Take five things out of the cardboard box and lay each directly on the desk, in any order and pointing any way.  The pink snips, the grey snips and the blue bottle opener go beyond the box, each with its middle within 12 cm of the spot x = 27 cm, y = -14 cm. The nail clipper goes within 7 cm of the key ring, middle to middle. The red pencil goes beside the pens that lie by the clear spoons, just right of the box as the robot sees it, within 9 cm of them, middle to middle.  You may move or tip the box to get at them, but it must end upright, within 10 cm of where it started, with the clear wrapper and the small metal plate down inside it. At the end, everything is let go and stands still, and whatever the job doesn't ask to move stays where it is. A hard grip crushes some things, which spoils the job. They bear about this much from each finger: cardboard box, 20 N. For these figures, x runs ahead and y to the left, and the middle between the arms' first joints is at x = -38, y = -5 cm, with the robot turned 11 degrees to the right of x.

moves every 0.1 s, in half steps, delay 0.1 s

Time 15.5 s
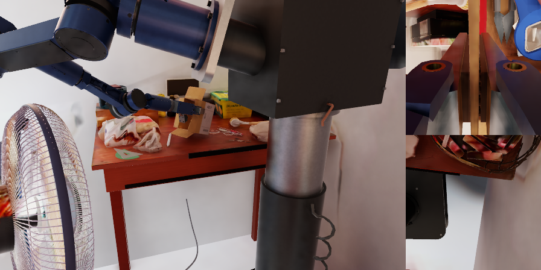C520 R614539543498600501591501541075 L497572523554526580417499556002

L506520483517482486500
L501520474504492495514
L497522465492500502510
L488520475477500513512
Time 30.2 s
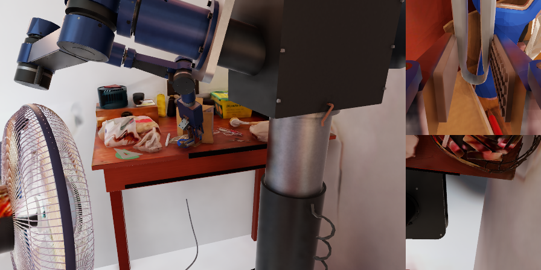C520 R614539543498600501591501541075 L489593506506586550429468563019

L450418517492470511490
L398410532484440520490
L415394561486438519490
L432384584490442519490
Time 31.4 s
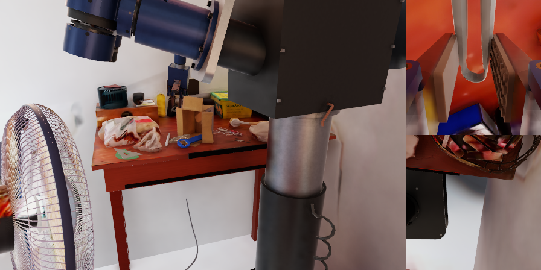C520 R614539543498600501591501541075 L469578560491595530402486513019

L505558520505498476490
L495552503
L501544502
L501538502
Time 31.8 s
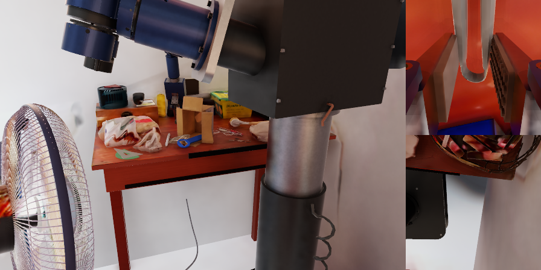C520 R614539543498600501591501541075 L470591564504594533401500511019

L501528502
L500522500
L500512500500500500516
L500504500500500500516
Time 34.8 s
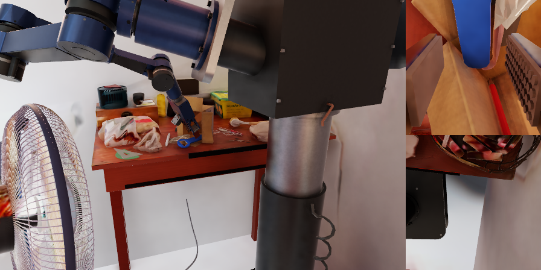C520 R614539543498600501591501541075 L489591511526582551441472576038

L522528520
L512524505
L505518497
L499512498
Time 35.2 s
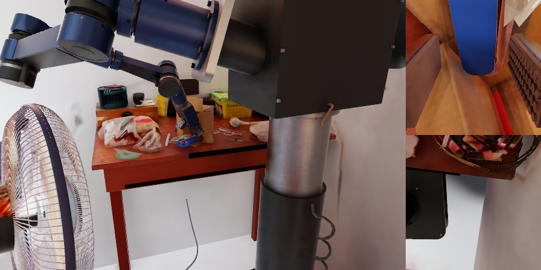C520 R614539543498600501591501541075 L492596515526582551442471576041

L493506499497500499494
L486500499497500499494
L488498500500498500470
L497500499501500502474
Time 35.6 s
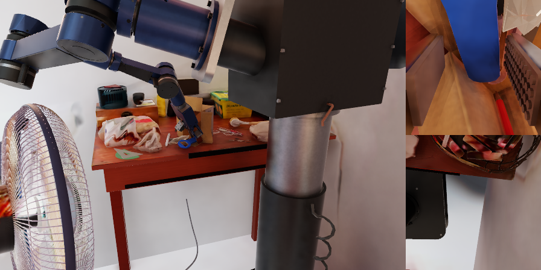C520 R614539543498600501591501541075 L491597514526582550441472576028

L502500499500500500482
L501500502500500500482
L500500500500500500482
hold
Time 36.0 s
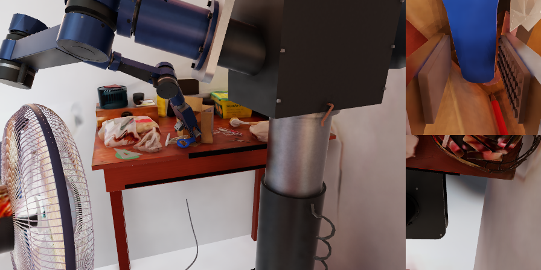C520 R614539543498600501591501541075 L491597514526582550441472576028

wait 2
L495496491
L488492484
L485476477
L483460473
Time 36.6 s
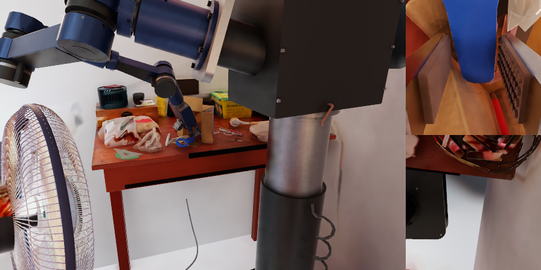C520 R614539543498600501591501541075 L489595512526583550441472576028

L480448472
L478440473
L455460489487474489490
L432482506472448479490
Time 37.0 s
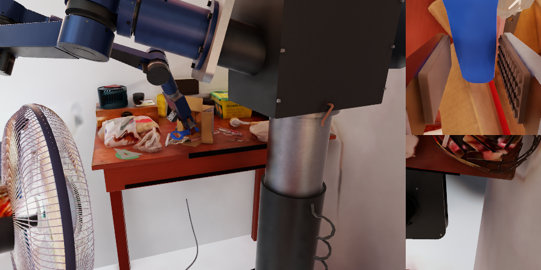C520 R614539543498600501591501541075 L485585506526583549438476574028

L434482514468440476490
L442474519470440475490
L453466522469442474490
L459456530471442473490
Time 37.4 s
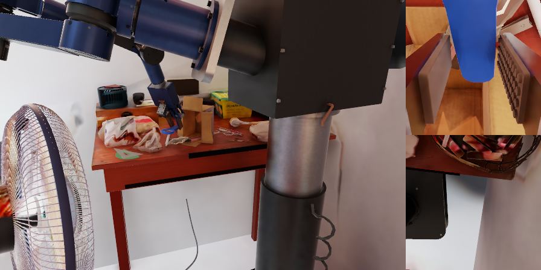C520 R614539543498600501591501541075 L470580508522590536407508537028

L470440553473440472490
L475432574472440474490
L478444608480456488490
L479458638488472502490
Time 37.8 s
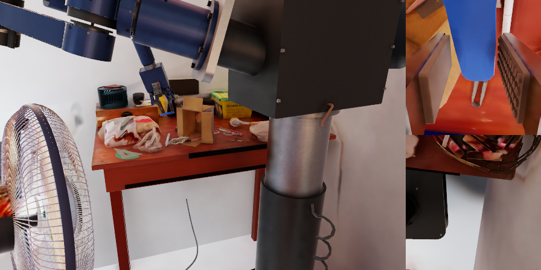C520 R614539543498600501591501541075 L464569521524593529404526496028

L472502642497494523490
L465542639504512539490
L481582621513526543490
L487604608521536541490
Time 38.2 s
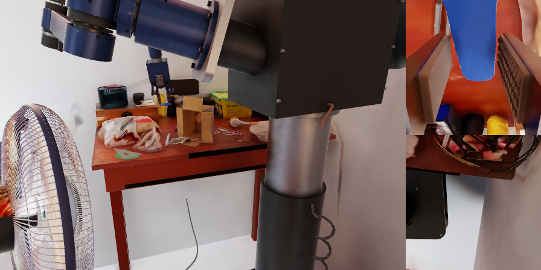C520 R614539543498600501591501541075 L457572551504595530400506495028

L508582571525528511490
L532548541527518483490
L509544520514508488490
L497550506
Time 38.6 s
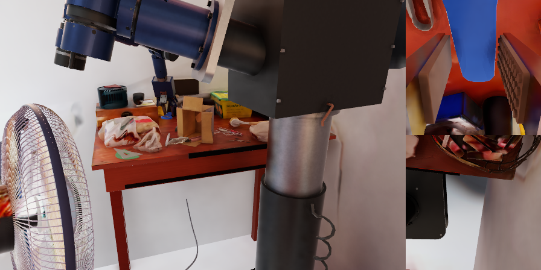C520 R614539543498600501591501541075 L458588566506589546401500514028

L502544503
L501538502
L500528500
L500522500
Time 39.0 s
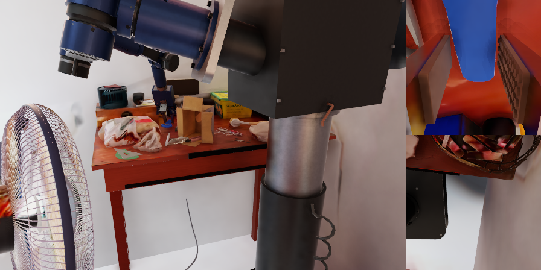C520 R614539543498600501591501541075 L459595567506589546401500514028

L500512500500500500516
L500504500500500500516
L500500500500500500514
L500500500500500500505
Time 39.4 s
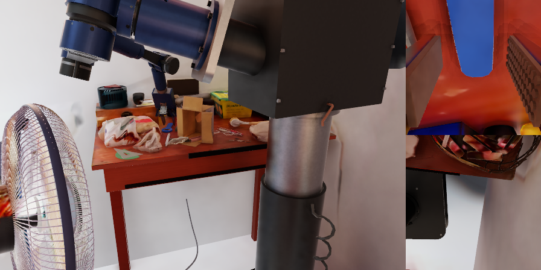C520 R614539543498600501591501541075 L459597567506589546401500514041

hold
hold
L501478493
L498458485
L497450483
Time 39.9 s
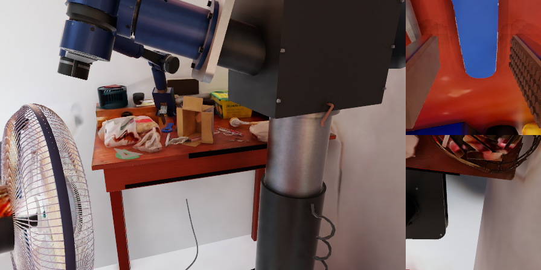C520 R614539543498600501591501541075 L459595565507589545401500514042

L496450484
L486456439509512495500
L475460395515524489500
L478472370512524493496
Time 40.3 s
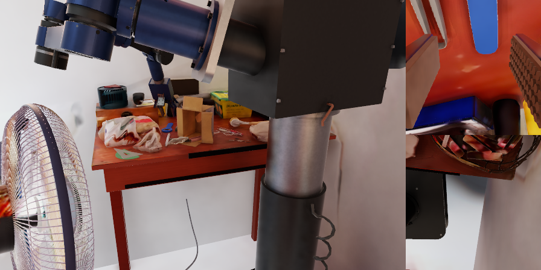C520 R614539543498600501591501541075 L458583552515586550403503524042

L489482369512522498500
L526500375514526504494
L555512382512530509500
L589520402514536513500
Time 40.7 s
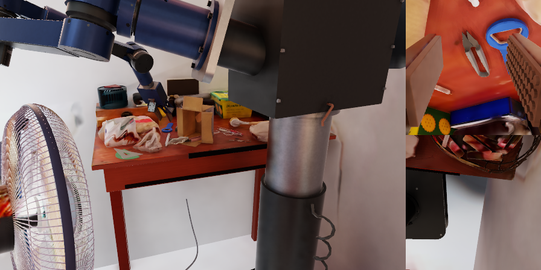C520 R614539543498600501591501541075 L462582528523581554409499541038

L607524424515538515500
L603520447512534514500
L585512468512524509500
L555524497507514505500
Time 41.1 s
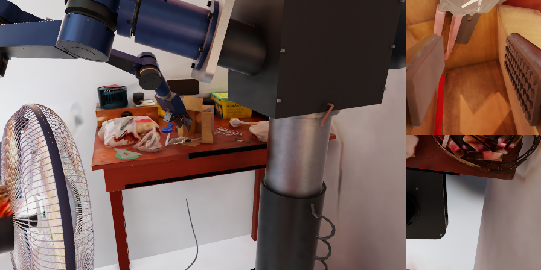C520 R614539543498600501591501541075 L482586514529578556423484561037

L525538520
L510526517
L502506503
hold
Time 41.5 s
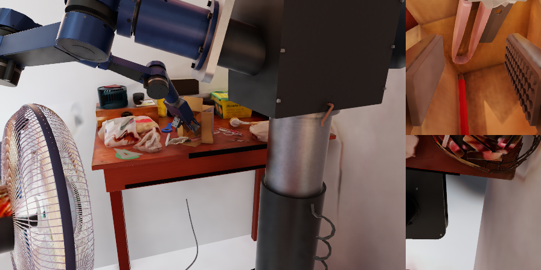C520 R614539543498600501591501541075 L488591516530577556425482564037

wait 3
L510518510494500494500
L519534522489500488500
L518532520493500492500
L513526516
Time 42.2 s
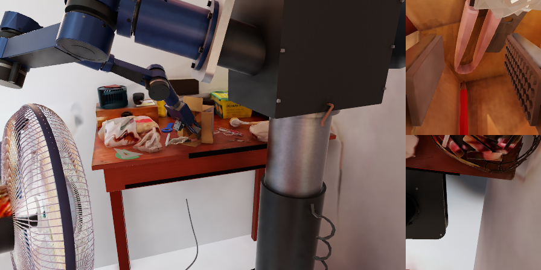C520 R614539543498600501591501541075 L490595519533578553425489565037

L509514509497500499470
L502504503497500499470
L500498500500500500481
L500500500500500500486
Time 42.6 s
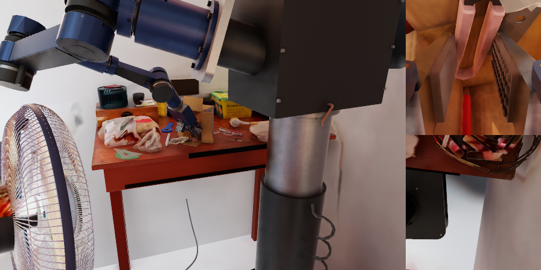C520 R614539543498600501591501541075 L492597520534578552425490565021

L500500500500500500486
L500500500500498500486
L499496498500478500490
L499492494500458500490
L500486479503466501490
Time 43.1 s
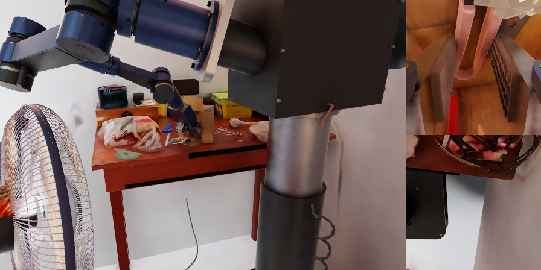C520 R614539543498600501591501541075 L490597521527579555417490555021

L502482467502476499490
L496474456500492500490
L492464449500506500490
L477452451500508500490
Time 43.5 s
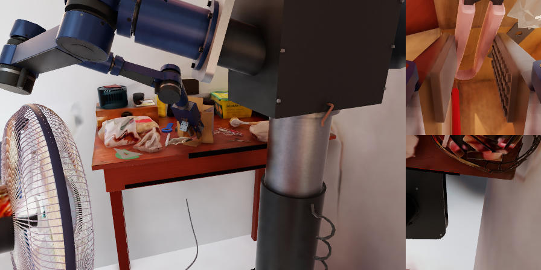C520 R614539543498600501591501541075 L490593512520578559411490544021

L463440454500508500490
L429422487503492501490
L398410518504474503490
L401410553506470499490
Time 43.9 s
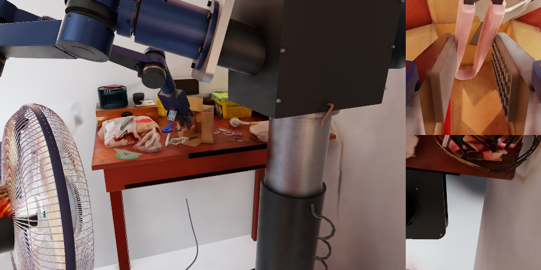C520 R614539543498600501591501541075 L479579506519579559410490542021

L414416580509468495490
L445446611506472494490
L476474633504480495490
L506502638502486495490
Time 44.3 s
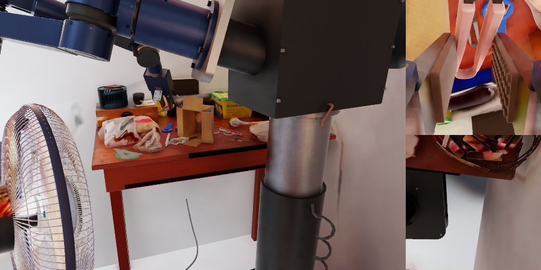C520 R614539543498600501591501541075 L462565529506576565402491520021

L526522637500490496490
L543540630498496497490
L557554622495498496490
L563564609493498495490
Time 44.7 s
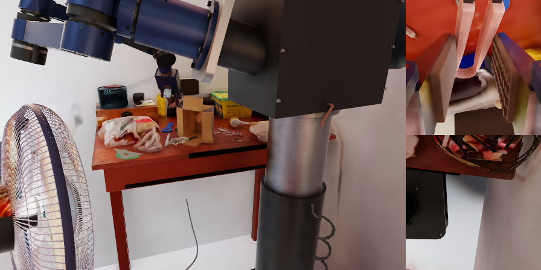C520 R614539543498600501591501541075 L468571554505576565401494515021

L563570605491500496490
L560562579493502495490
L553550558494502494490
L532548533
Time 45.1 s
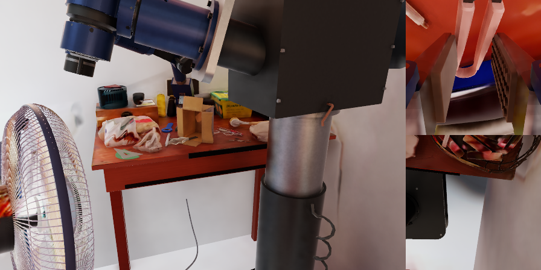C520 R614539543498600501591501541075 L480584574509579560401499516021

L506546515
L504542503
L503536501
L501530502
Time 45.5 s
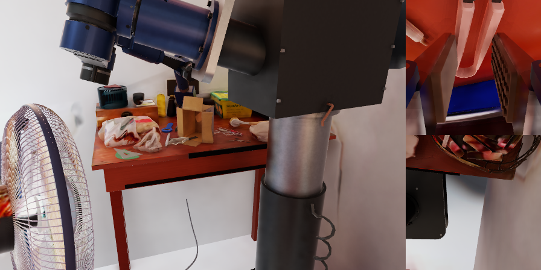C520 R614539543498600501591501541075 L483594578510580560401500517021

L501524502
L501512502500500500517
L500502500500500500517
L500500500500500500514
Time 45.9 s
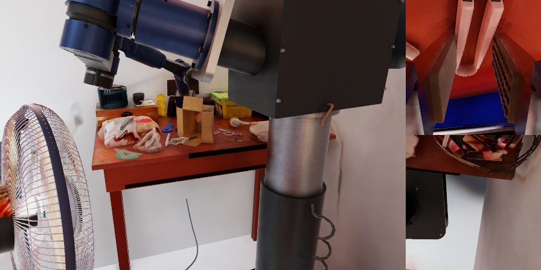C520 R614539543498600501591501541075 L483597578510580560401500517027

hold
hold
hold
L500480488
L497462479
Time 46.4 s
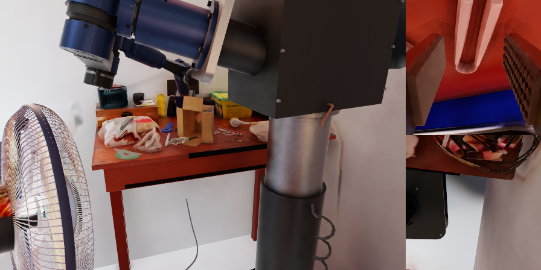C520 R614539543498600501591501541075 L483596577510580559401500517035

L494454476
L494454476
L478418473519500489495
L463384470540502478495
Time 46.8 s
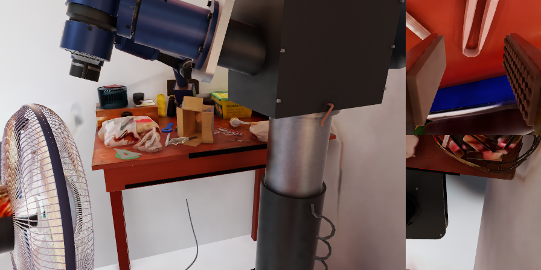C520 R614539543498600501591501541075 L483582572513575565402503517034

L451396445538502479490
L454416422532500480493
L468428415527502483490
L475440411523504485493
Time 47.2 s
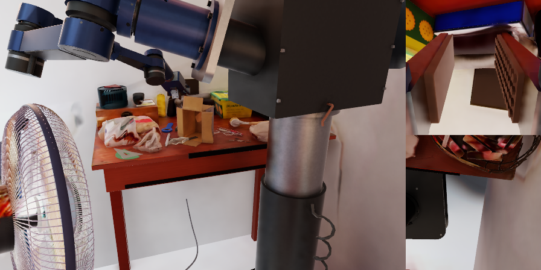C520 R614539543498600501591501541075 L476563560524555580403514519024

L480452415520502487490
L490462416517504490493
L497470421517508490492
L499478429517508493495
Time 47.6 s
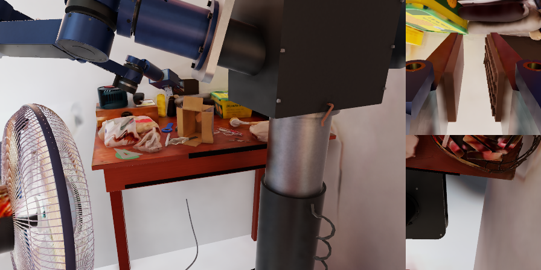C520 R614539543498600501591501541075 L475552540534537587406522527010

L504486434517510497490
L508492441517514497493
L511504446515518498500
L511512450515520503500
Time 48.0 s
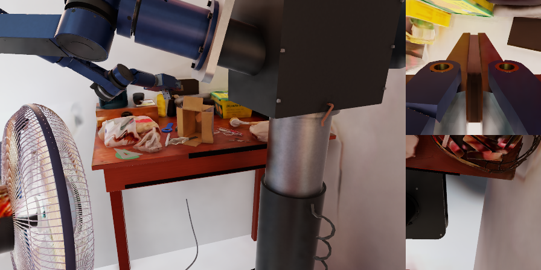C520 R614539543498600501591501541075 L478550526544525586411522540000

L513524454514524504500
L513536454512528505500
L512552456509532509500
L510566460506534510500
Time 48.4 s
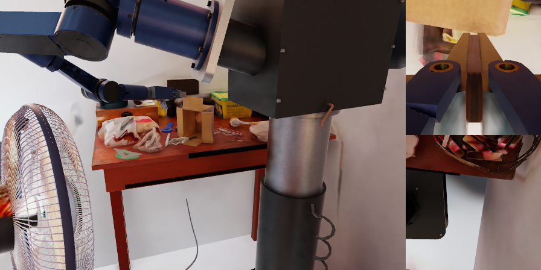C520 R614539543498600501591501541075 L480555517558519579419516556000

L503564469502528512500
L498560476500524512500
L506548494499514507500
L513536511
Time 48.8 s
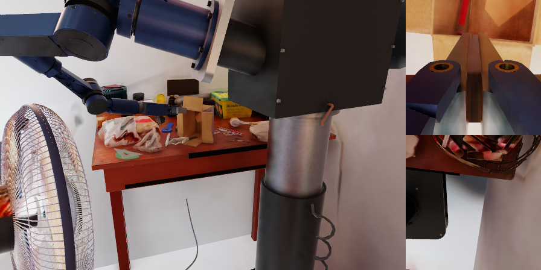C520 R614539543498600501591501541075 L481568511571523566431509572000

L511518508
L505506502
hold
hold
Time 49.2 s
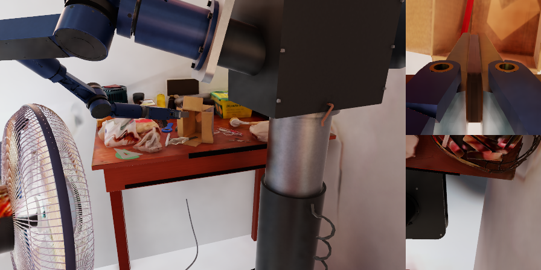C520 R614539543498600501591501541075 L483572512572523565431509572000

L525512528
L549522555
L562524562501500497500
L560524563
L551520547
